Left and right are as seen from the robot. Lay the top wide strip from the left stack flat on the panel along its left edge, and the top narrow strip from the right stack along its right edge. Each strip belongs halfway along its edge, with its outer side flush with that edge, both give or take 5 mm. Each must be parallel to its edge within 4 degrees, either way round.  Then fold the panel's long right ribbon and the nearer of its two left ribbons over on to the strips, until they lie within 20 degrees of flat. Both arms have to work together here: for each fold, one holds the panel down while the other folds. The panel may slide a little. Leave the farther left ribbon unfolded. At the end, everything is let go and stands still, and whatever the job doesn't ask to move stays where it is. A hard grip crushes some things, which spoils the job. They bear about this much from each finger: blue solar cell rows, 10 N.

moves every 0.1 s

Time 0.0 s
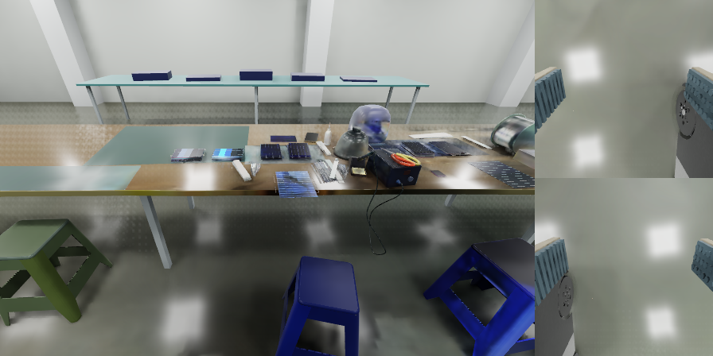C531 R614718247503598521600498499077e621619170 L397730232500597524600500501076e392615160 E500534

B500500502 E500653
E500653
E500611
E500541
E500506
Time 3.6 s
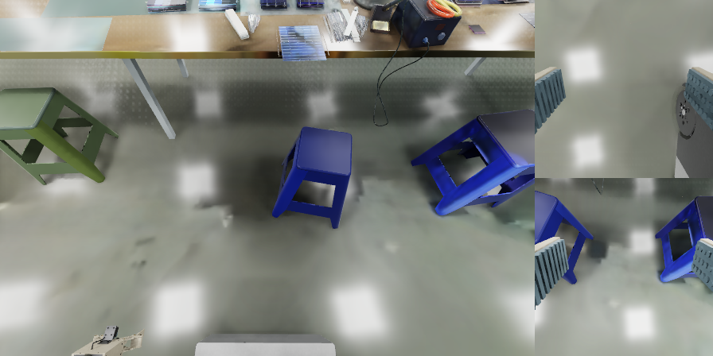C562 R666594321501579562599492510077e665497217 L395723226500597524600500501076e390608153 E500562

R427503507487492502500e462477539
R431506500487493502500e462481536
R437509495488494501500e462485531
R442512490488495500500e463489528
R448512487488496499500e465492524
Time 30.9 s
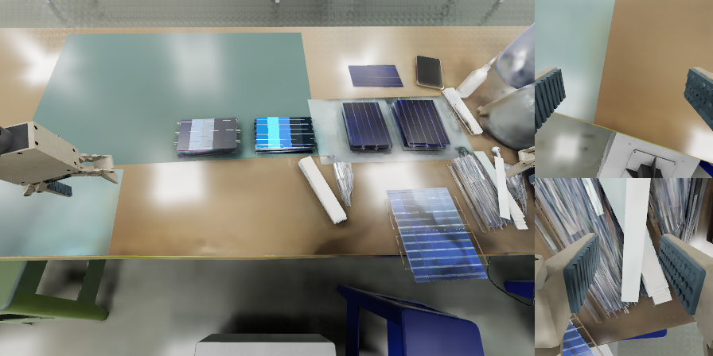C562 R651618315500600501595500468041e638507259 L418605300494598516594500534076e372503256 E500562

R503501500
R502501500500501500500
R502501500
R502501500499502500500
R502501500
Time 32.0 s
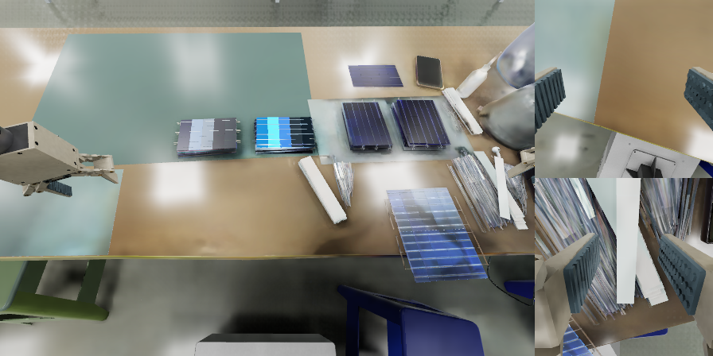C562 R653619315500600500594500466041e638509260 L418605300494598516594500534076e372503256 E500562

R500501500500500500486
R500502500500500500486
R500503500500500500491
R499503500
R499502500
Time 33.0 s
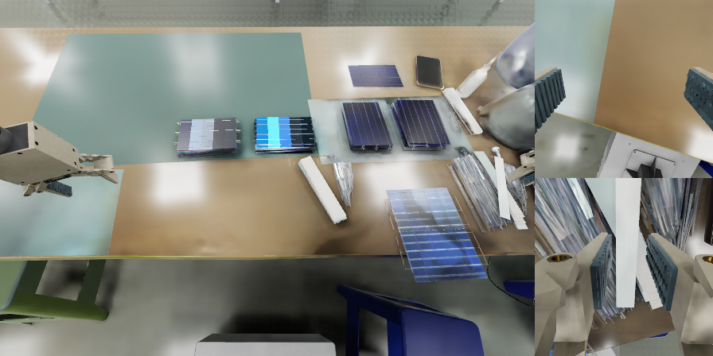C562 R653621315500600500594500466024e639509260 L418605300494598516594500534076e372503256 E500562

R500502500500500500492
R499502500
R499503500
R500503500
R500502500
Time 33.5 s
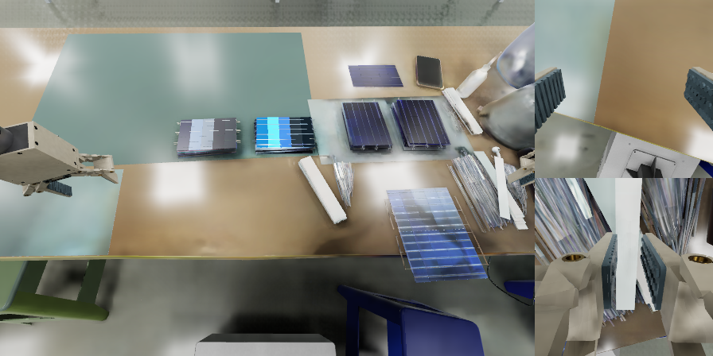C562 R653622314501600500594499466016e639510261 L418605300494598516594500534076e372503256 E500562

hold
R499502500500500500493
R499503500500500500493
R500503500500500500495
R500503500
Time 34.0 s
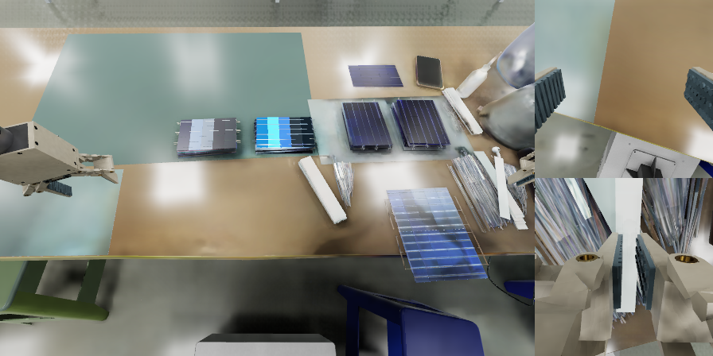C562 R653623314501600500594499466009e639510261 L418605300494598516594500534076e372503256 E500562

R499503500
R499502500
R500502500
hold
R500502500
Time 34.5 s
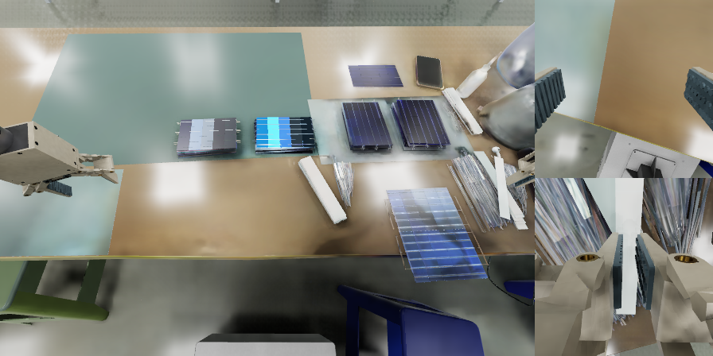C562 R653624314501600500594499466009e639511261 L418605300494598516594500534076e372503256 E500562

R500503500
R500503500
R500502500
R499502500
R499503500
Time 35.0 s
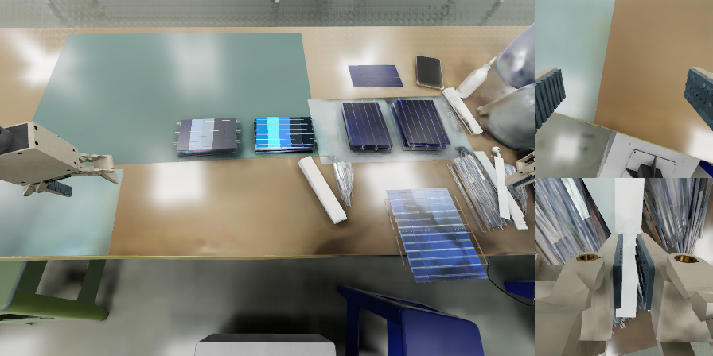C562 R653626314501600500594499466009e639511261 L418605300494598516594500534076e372503256 E500562

R500503500
hold
R500502500
R500502500
R500503500
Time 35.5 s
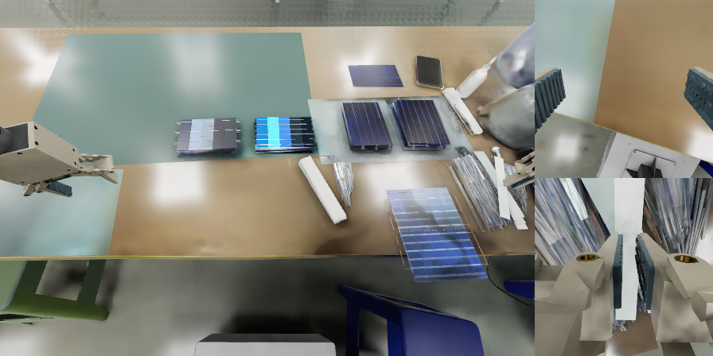C562 R653627314501600500594499466009e639512262 L418605300494598516594500534076e372503256 E500562

R500503501
R500502500
R499502500
R500503500
R500502500
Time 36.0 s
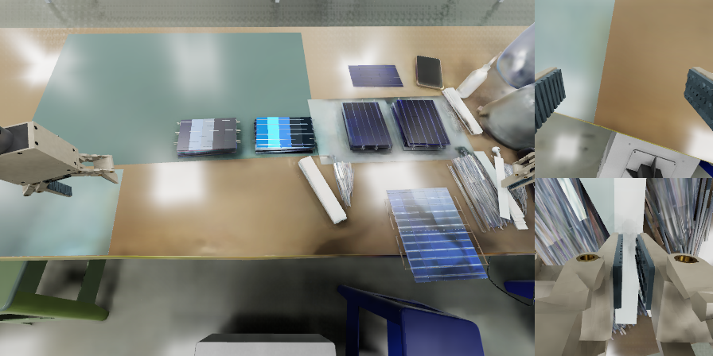C562 R653628314501600500594499466009e639513262 L418605300494598516594500534076e372503256 E500562

R500502500
R500502500
R500502500
R499503501
R499503501
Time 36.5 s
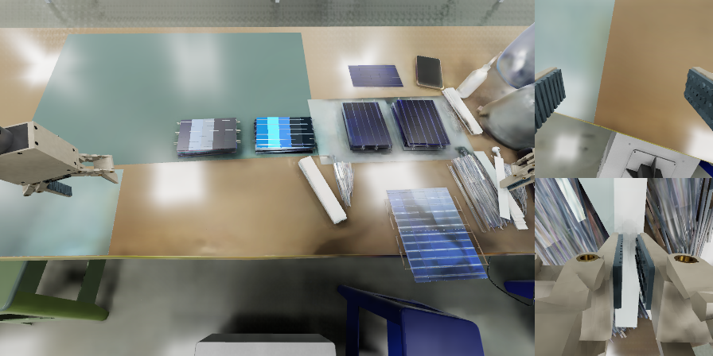C562 R653629314500600500594499466009e639514262 L418605300494598516594500534076e372503256 E500562

R500503500
R500503500
R500502500
R500502500
R500502500
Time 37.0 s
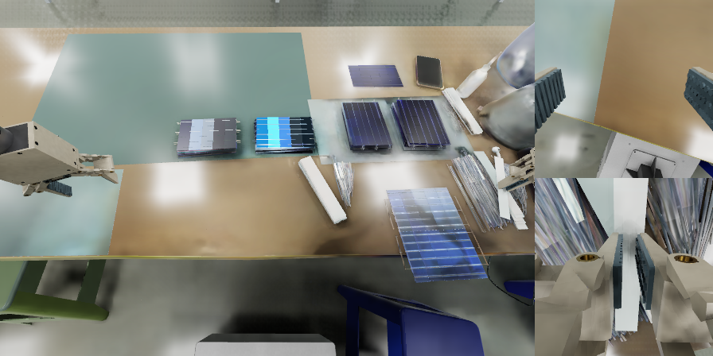C562 R653630314501600500594499466009e639514263 L418605300494598516594500534076e372503256 E500562

R500502500
R500502500
R500502500
R500502500
R500502500
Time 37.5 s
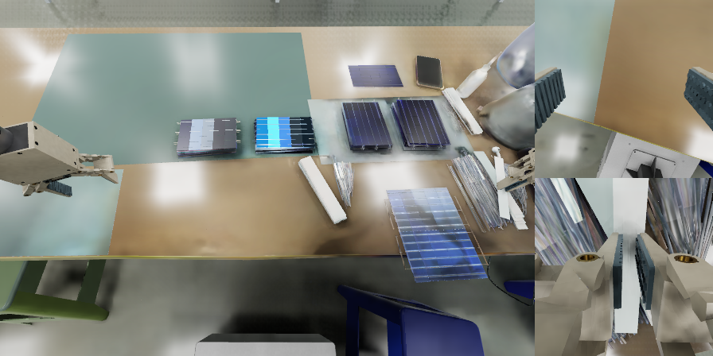C562 R653631314500600500594500466009e639515263 L418605300494598516594500534076e372503256 E500562

R500500500
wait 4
R500499499500500500524
R499499499500501501524
R499500500500501501517
hold
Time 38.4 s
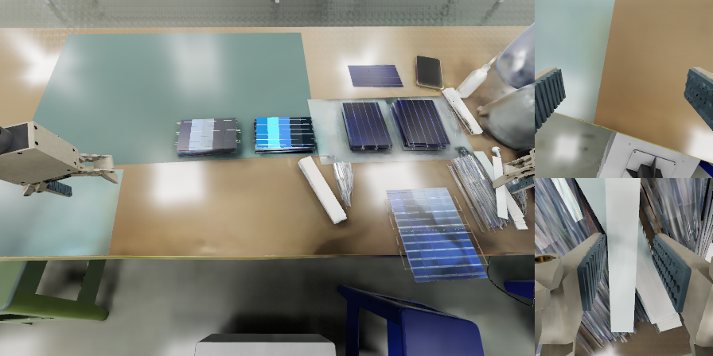C562 R653631314500600500594500465032e639514263 L418605300494598516594500534076e372503256 E500562

hold
hold
hold
R500501500
hold
hold
hold
hold
R500501500
R500502500
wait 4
R500501500500500500495
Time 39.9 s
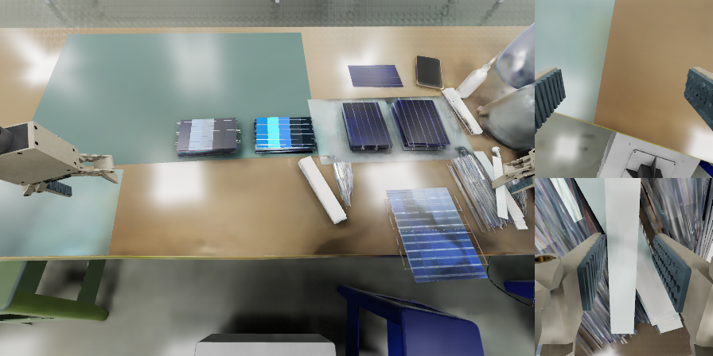C562 R653631314500600500594500465032e639515263 L418605300494598516594500534076e372503256 E500562

R500501500500500500495
hold
hold
hold
hold
R500500500500500500484
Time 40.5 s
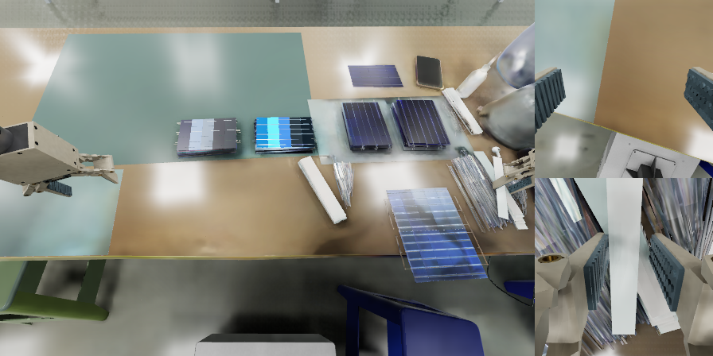C562 R653631314500600500594500465026e639515263 L418605300494598516594500534076e372503256 E500562

R500500500500500500484
R500500500500500500489
R500500500500500500493
R500500500500500500493
R500500500500500500493
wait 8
R500500500500500500506
R500499500
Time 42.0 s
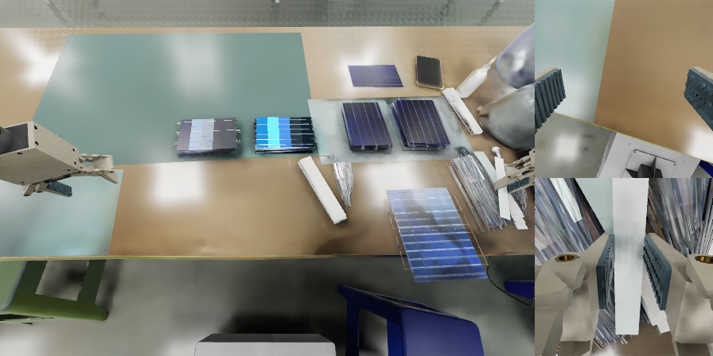C562 R653631314500600500594501465020e640515263 L418605300494598516594500534076e372503256 E500562

R500500500500496500500
R500500500500492500500
R499500500500491500500
R499500500500490500500
R500500500500489500500
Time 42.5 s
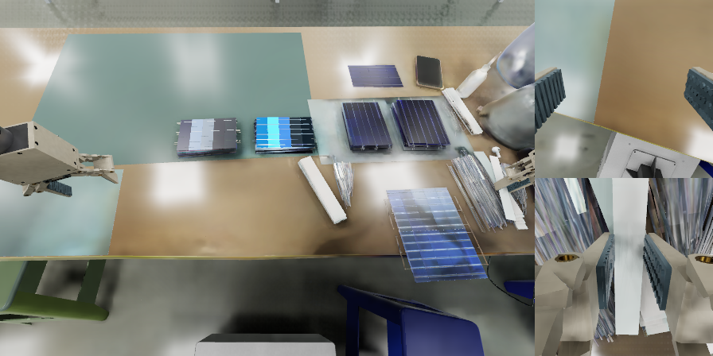C562 R653631314500600500598500481020e640514262 L418605300494598516594500534076e372503256 E500562

R500500500500489500500
R499500500500490500500
R499500500500490500500
R500501500500489500500
R500501500500489500500
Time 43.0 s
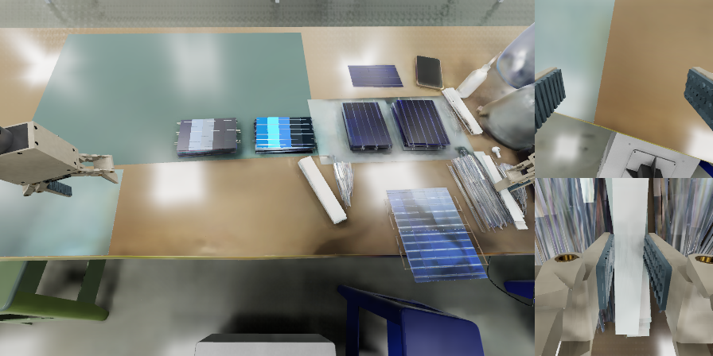C562 R653631314500600500600500501020e641515262 L418605300494598516594500534076e372503256 E500562

R499500500500492500500
R499500500500494500500
R500500500500496500500
hold
R500500500500500500514
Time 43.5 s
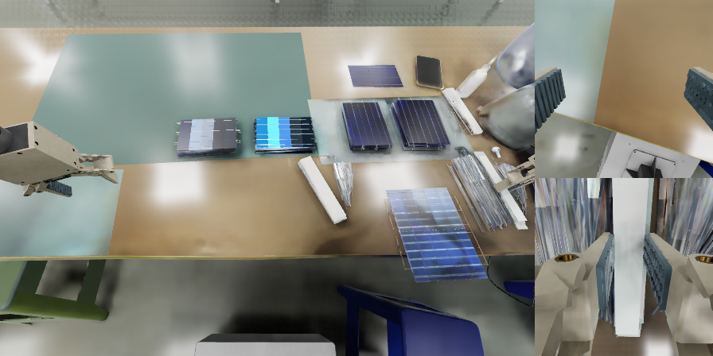C562 R653631314500600500600500509021e641514262 L418605300494598516594500534076e372503256 E500562

R500500500500500500506
hold
hold
hold
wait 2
R500500500500500500506
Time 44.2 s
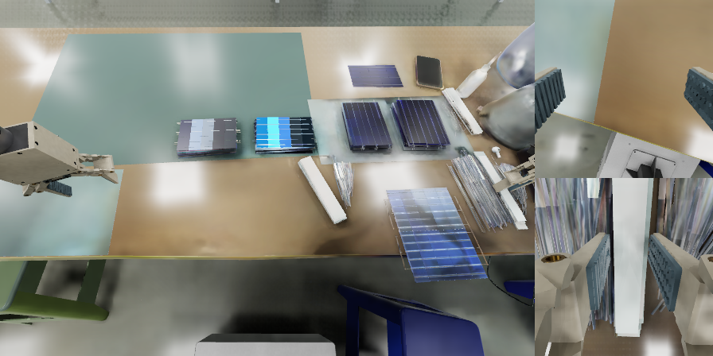C562 R653631314500600500600500509027e641514262 L418605300494598516594500534076e372503256 E500562

R500500500500500500506
R500500500500500500505
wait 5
R500501500
R500502500
hold
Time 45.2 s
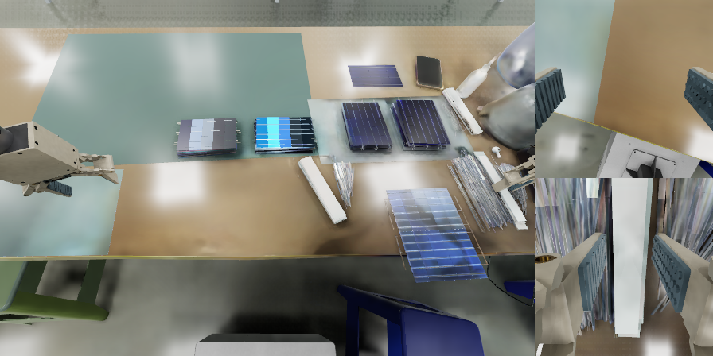C562 R653631314500600500600500509032e641515262 L418605300494598516594500534076e372503256 E500562

hold
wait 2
R499501500500500500495
R499501500500500500495
R500501500500500500484
R500501500500500500487
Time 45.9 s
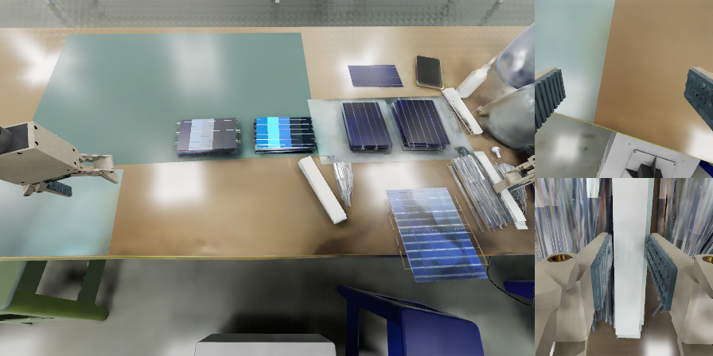C562 R653631314500600500600500509022e641515262 L418605300494598516594500534076e372503256 E500562

R500500500500500500492
R500500500500500500495
R500501500500500500495
R500501500500500500495
R500500500500500500505
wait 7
R500500500500500500514
R500500500500500500507
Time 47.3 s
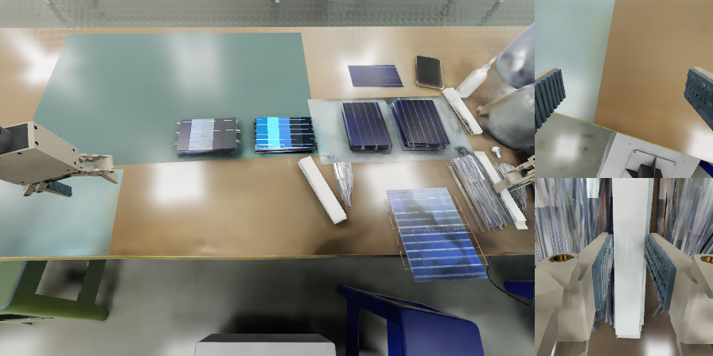C562 R653631314500600500600500509026e641515262 L418605300494598516594500534076e372503256 E500562

hold
hold
hold
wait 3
R499499500
hold
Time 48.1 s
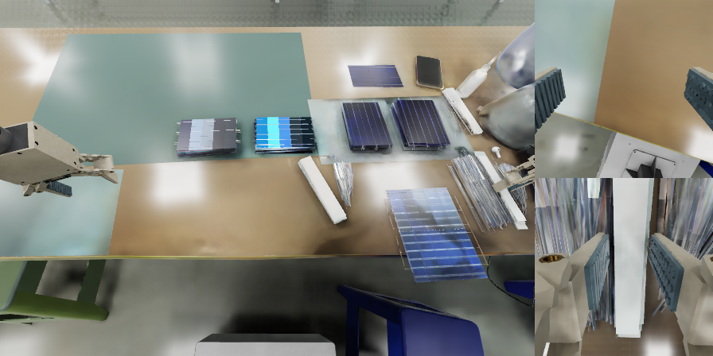C562 R653631314500600501600500509028e641514262 L418605300494598516594500534076e372503256 E500562

hold
hold
hold
R500501500500500500487
R500501500500500500488
R500501500499500500492
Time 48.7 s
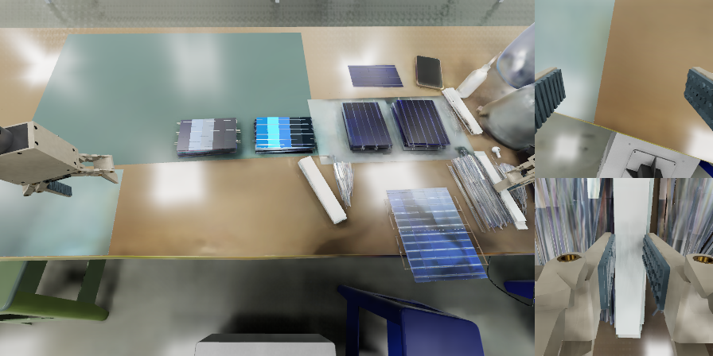C562 R653631314500600500600500509018e641514262 L418605300494598516594500534076e372503256 E500562

hold
hold
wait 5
R500500500500500500504
R500499500
R501499500500500500513
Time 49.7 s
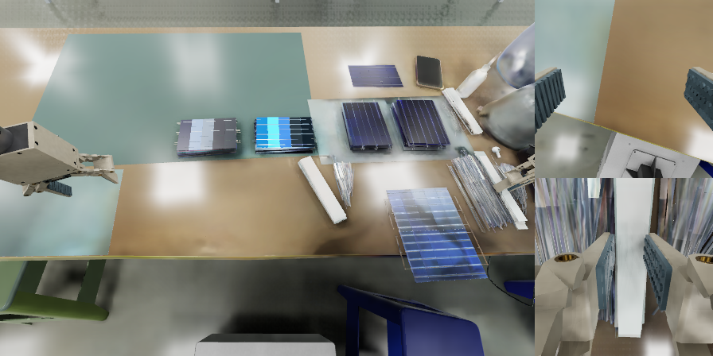C562 R653631314500600500600500509022e641515262 L418605300494598516594500534076e372503256 E500562

R501500500500500500511
R501501500500500500507
R500502500
hold
hold
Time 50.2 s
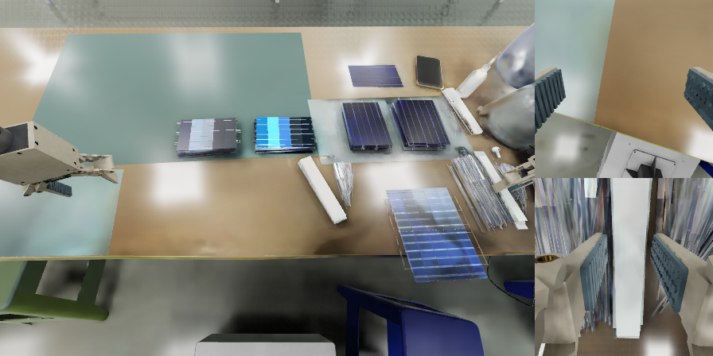C562 R653631314500600500600500509031e641515262 L418605300494598516594500534076e372503256 E500562

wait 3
R500500500
R500500500500500500484
R500500500500500500485
R500500500500500500489
hold
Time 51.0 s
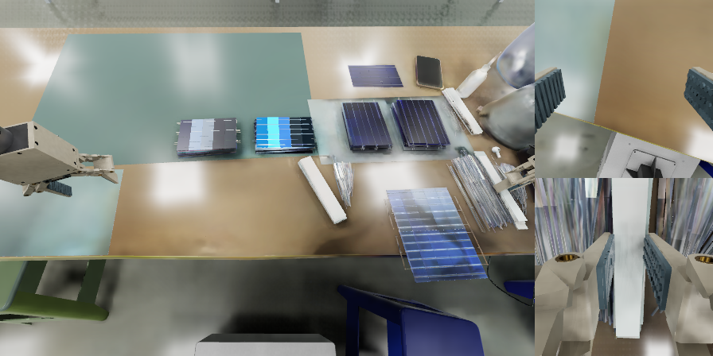C562 R653631314500600500600500509020e641515262 L418605300494598516594500534076e372503256 E500562

hold
hold
R500500500500500500506
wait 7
R500500500
R500499500
R500498500
R500497500
R500496500
R500496500
R500496500
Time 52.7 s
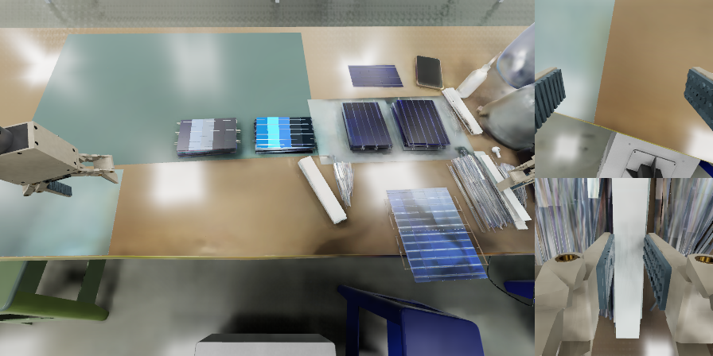C562 R653629314500600500600500509020e641513261 L418605300494598516594500534076e372503256 E500562

R500495500
R500497500
hold
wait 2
R493494496
R486488491
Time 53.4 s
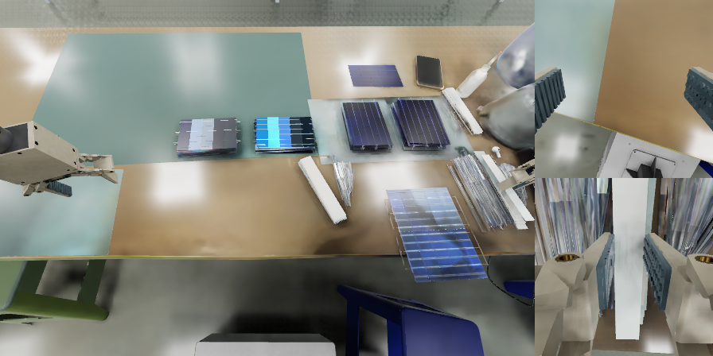C562 R651627312500600500600500509020e641511260 L418605300494598516594500534076e372503256 E500562

R486492491
R488498492
R489499492
R489499492500501500500
R489499492
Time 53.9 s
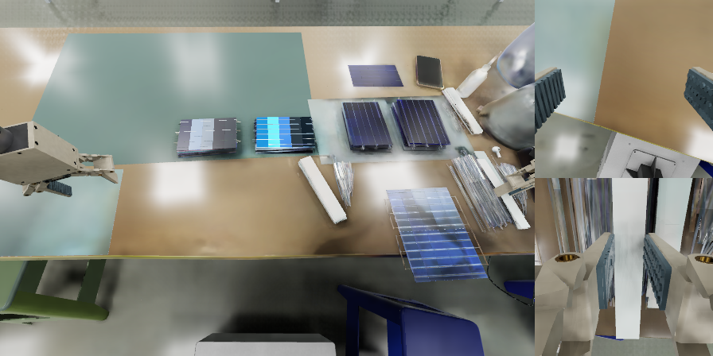C562 R645625308500600500600500508020e639505258 L418605300494598516594500534076e372503256 E500562

R489499492
R490500494
R490500494
R489500492
R489500492
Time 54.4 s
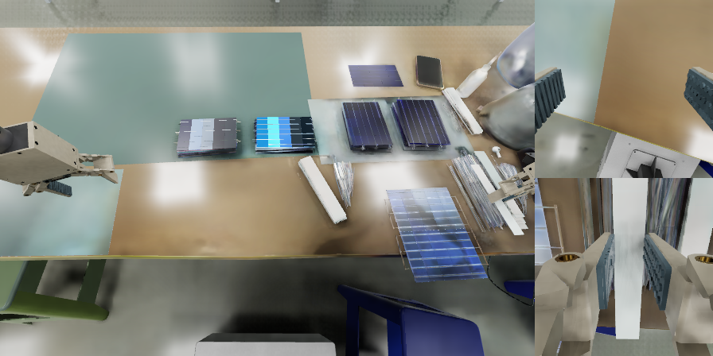C562 R639625304500600500600500508020e637501256 L418605300494598516594500534076e372503256 E500562

R489500492500501500500
R489499492
R489499492
R489500492
R494500496
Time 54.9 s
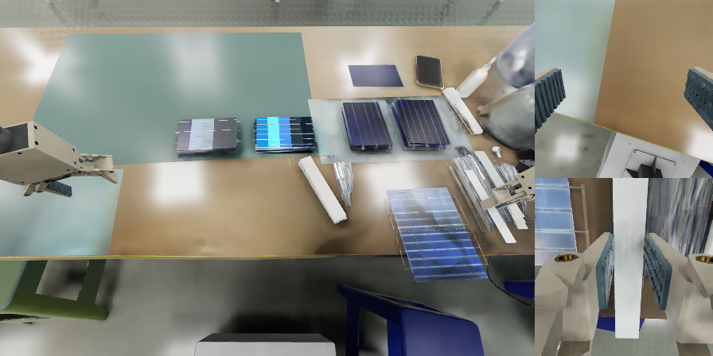C562 R633625300500600500600500507020e634498255 L418605300494598516594500534076e372503256 E500562

R493500496
R490500493
R489500492500501500500
R489500492
R489499492
